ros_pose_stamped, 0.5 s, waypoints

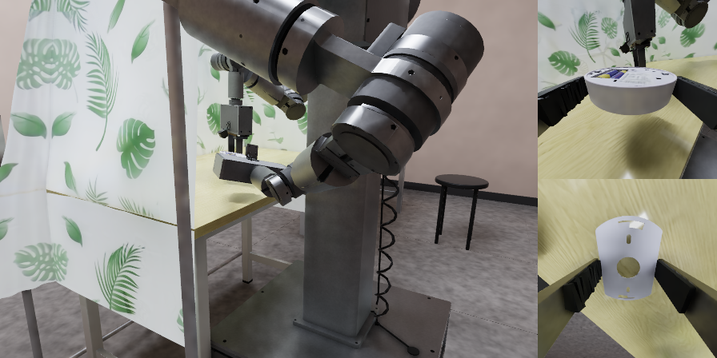R 314 -40 74, 2 3 -100, 85 -53 0, 58. L 179 112 104, 78 -63 0, -62 -76 -22, 93. Camera -369 835 278, 52 -82 -24, -84 -54 0
right_pose: {position: {x: 0.3140, y: -0.0403, z: 0.0736}, orientation: {x: -0.873, y: -0.487, z: -0.016, w: 0.007}}
right_gripper: {position: 0.0582}
left_pose: {position: {x: 0.1794, y: 0.1124, z: 0.1040}, orientation: {x: 0.636, y: -0.310, z: 0.688, w: 0.161}}
left_gripper: {position: 0.0932}

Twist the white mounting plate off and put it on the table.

right_pose: {position: {x: 0.3194, y: -0.0487, z: 0.0486}, orientation: {x: -0.874, y: -0.486, z: -0.004, w: 0.001}}
right_gripper: {position: 0.0541}
left_pose: {position: {x: 0.1794, y: 0.1124, z: 0.1041}, orientation: {x: 0.636, y: -0.310, z: 0.688, w: 0.161}}
left_gripper: {position: 0.0793}
